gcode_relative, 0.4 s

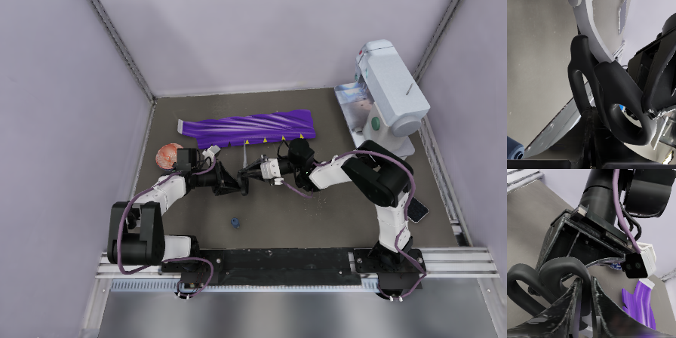R 236 133 169, -25 97 5, 78 17 60, 11. L 215 143 124, 24 -87 -44, 10 -42 90, 0. Camera -179 17 932, 49 9 -87, 2 -100 -10

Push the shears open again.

T1 G91 G1 X2.4 Y-1.0 Z-0.1 A0.0 B0.0 C0.0 S0.0
T2 G91 G1 X2.2 Y-3.4 Z-25.3 A-0.2 B-0.2 C0.2 S0.0
